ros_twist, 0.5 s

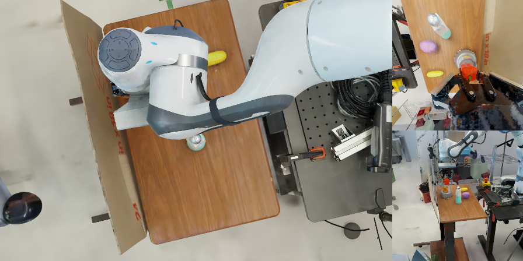R 666 -77 147, -2 2 -100, 100 1 -2, 40. Camera 590 105 1156, -1 -7 -100, -98 18 0

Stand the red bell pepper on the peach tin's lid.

twist: {linear: {x: -0.001, y: 0.001, z: 0.000}, angular: {x: 0.00, y: 0.01, z: 0.00}}
gripper: {position: 0.001}
